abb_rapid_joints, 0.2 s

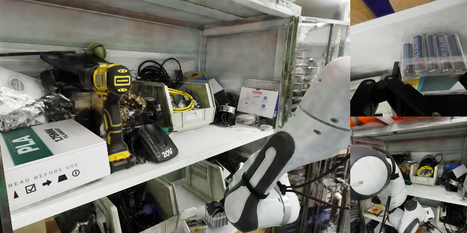R joints -3 47 2 -111 7 195 -7, 728 -33 45, 58 -3 -81, 5 100 0, 74. Camera 165 446 536, 87 -45 -20, -46 -89 2
MoveAbsJ [-3.2,47.3,1.6,-111.2,6.8,194.7,-7.5], vmax, fine, tool0;
g_MoveTo 74.0;

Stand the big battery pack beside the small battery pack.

MoveAbsJ [-2.5,48.2,1.0,-110.2,7.0,193.7,-7.6], vmax, fine, tool0;
g_MoveTo 33.9;
